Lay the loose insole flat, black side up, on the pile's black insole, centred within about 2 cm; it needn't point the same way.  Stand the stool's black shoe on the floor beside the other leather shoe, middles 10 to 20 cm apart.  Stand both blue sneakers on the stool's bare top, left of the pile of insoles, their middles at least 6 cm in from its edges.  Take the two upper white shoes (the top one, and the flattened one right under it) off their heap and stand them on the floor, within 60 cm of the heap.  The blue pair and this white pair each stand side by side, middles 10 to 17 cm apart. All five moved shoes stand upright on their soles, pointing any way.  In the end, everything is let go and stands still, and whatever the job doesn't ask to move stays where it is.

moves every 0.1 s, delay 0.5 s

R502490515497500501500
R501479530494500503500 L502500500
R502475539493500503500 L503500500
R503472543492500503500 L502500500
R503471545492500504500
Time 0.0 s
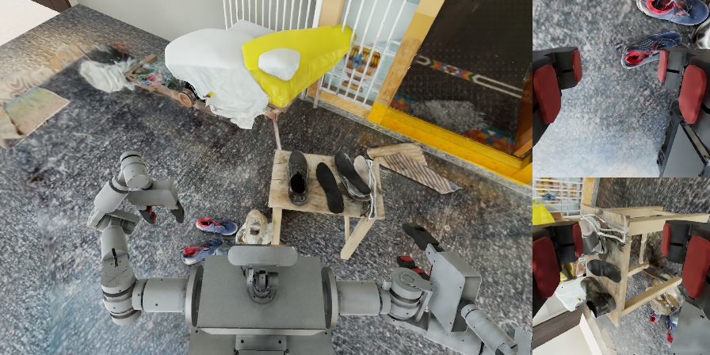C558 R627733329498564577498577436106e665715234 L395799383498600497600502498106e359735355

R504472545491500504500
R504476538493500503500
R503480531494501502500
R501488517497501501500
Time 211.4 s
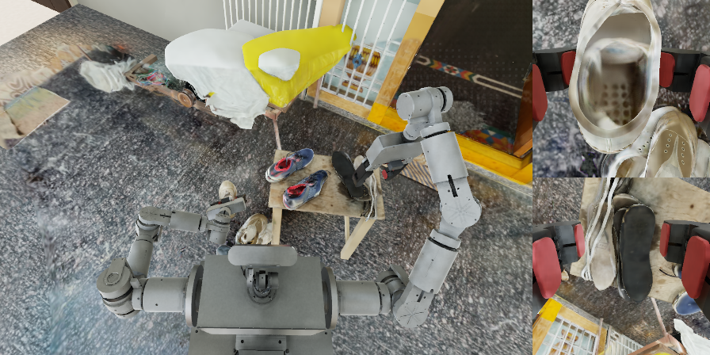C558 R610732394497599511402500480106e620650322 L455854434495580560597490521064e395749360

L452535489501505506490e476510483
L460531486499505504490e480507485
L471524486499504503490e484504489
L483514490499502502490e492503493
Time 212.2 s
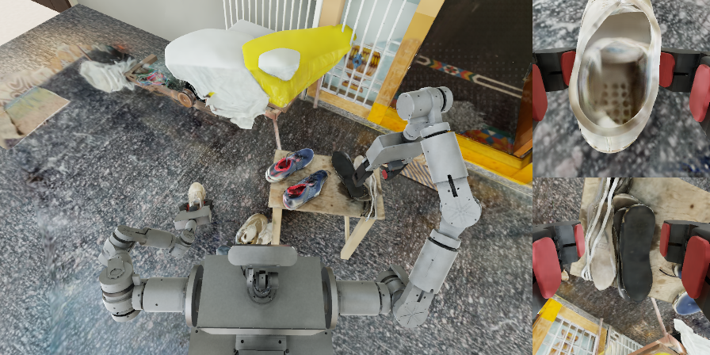C558 R610732394497599511402500480106e620650322 L408883443489569571599499516064e371760348

hold
hold
hold
hold
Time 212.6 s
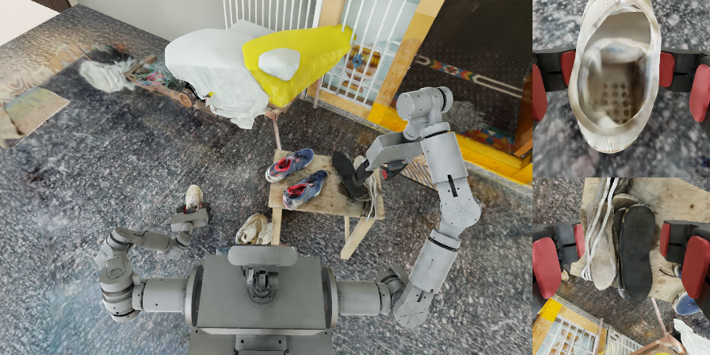C558 R610732394497599511402500480106e620650322 L403886441489570571599501514064e369761346

hold
hold
hold
hold
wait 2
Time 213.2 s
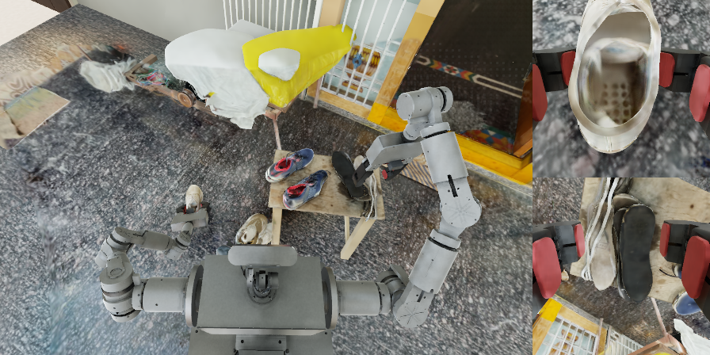C558 R610732394497599511402500480106e620650322 L403886441489570571599501514064e369761346

hold
hold
hold
hold
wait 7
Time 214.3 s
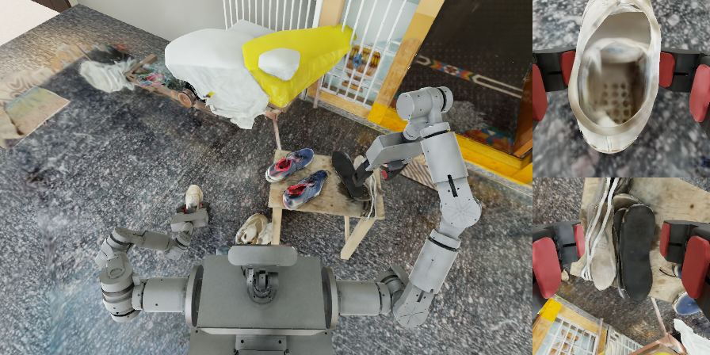C558 R610732394497599511402500480106e620650322 L403886441489570571599501514064e369761346

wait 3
L500500500500500500540
L500500500500500500540
L500500500500500500540
L501500500500500500510
L501500500500500500521
hold
hold
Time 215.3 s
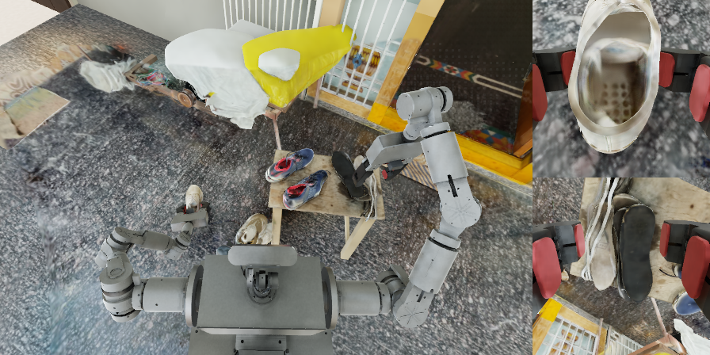C558 R610732394497599511402500480106e620650322 L403886441489570571599501514082e369761346

hold
hold
L500486500
L500472500
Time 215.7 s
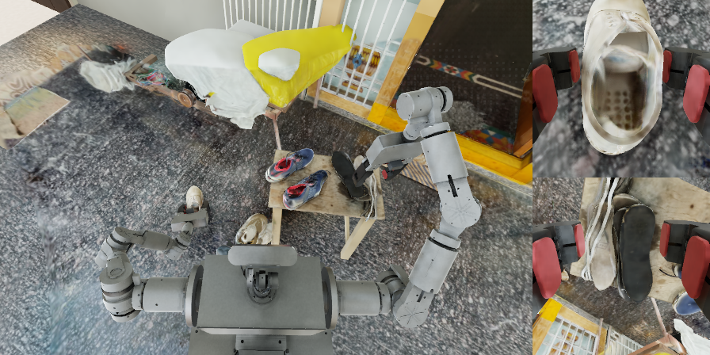C558 R610732394497599511402500480106e620650322 L403886441489570571599501514106e369760346

L499462500
L498457501
L500457500
L499457500
L498464500
L499471500
L499485501
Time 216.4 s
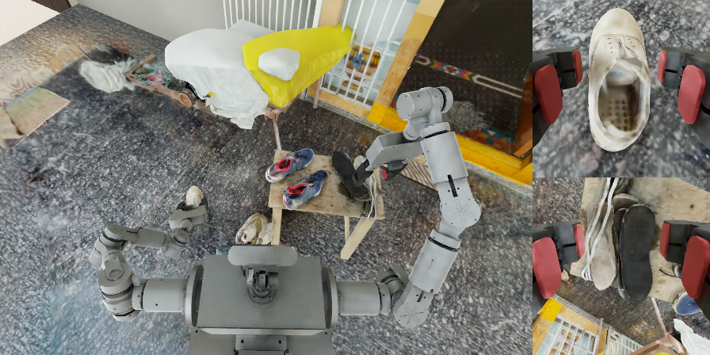C558 R610732394497599511402500480106e620650322 L404874441490570571599501514106e364754347

L499497500
hold
hold
hold
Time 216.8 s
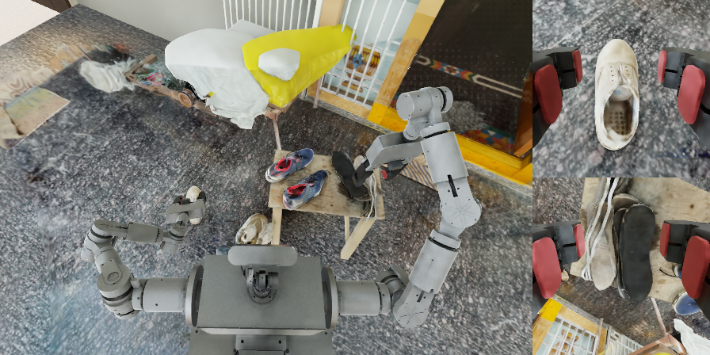C558 R610732394497599511402500480106e620650322 L404857441490569571599501514106e358746348

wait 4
L505499501e503501501
L518498502499502501500e511503507
L537497502497504502500e522505514
L556496498494506502500e533507518
L572497489491508502500e542507520
L583500475489510502500e550508520
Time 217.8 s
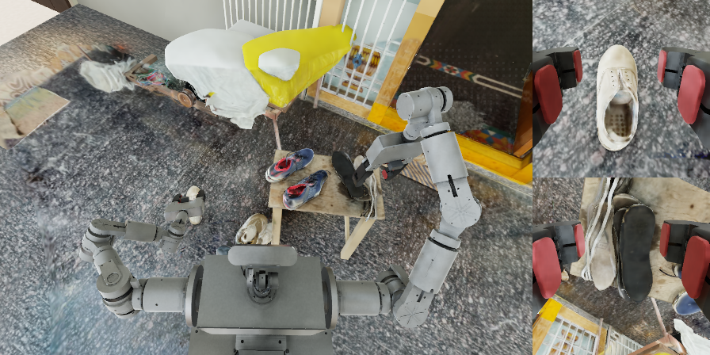C558 R610732394497599511402500480106e620650322 L404854441489569571599501514106e359744348

L595501459486512501500e555508517
L597502443483515501500e556507513
L595501431482517500500e554505508
L585498424482517499500e549504504
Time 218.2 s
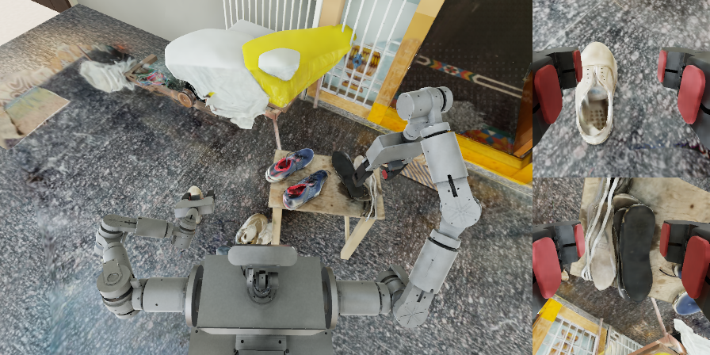C558 R610732394497599511402500480106e620650322 L421853441491573568600505507106e369746353

L572495427484516499500e542503501
L554495439488513500500e534502499
L531496462493508500500e520501499
L511498485497503500500e506500499
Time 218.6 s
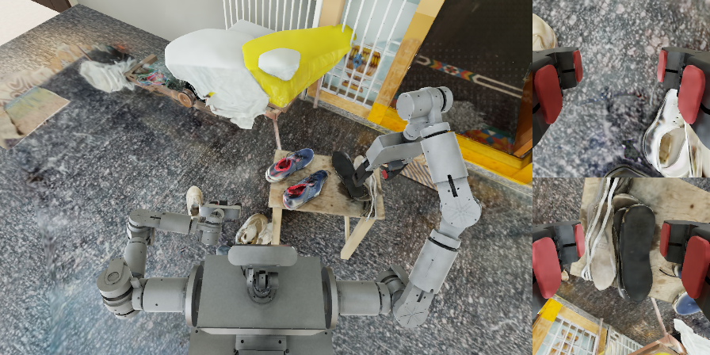C558 R610732394497599511402500480106e620650322 L460853421501586551599507486106e391749359

L502499498
hold
hold
hold
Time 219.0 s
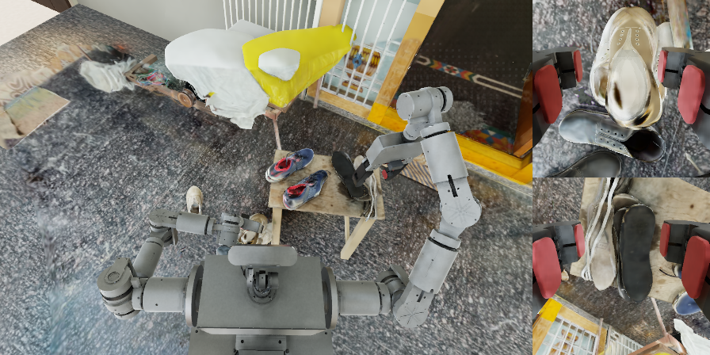C558 R610732394497599511402500480106e620650322 L487851393510594531594502465106e407751359

hold
hold
hold
hold
